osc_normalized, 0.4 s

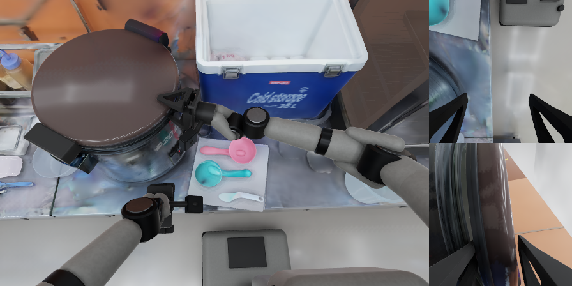R 443 294 354, 26 96 1, 15 -5 99, 45. L 202 311 181, 0 1 -100, -100 0 0, 79. Camera 94 183 900, 40 -2 -92, -4 -100 1

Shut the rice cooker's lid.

[-0.018, -0.067, -0.023, -0.007, -0.004, -0.003, 0.01, 0.000, 0.000, 0.000, 0.000, 0.000, 0.000, -0.77]
